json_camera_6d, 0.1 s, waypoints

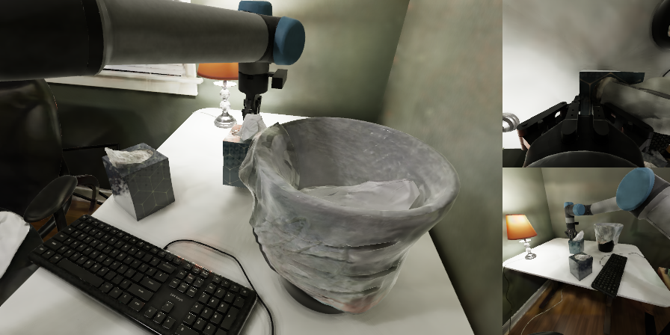R 1 -102 786, -3 85 52, -22 50 -84, 17. Camera 481, 2 -85 -53
{"arm": {"position": [0.001, -0.102, 0.786], "rotation": [0.974, 0.142, -0.175, -0.223, 0.500, -0.837], "gripper": 0.017}}

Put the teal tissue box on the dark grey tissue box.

{"arm": {"position": [-0.025, -0.165, 0.725], "rotation": [0.976, 0.129, -0.175, -0.216, 0.505, -0.836], "gripper": 0.000}}
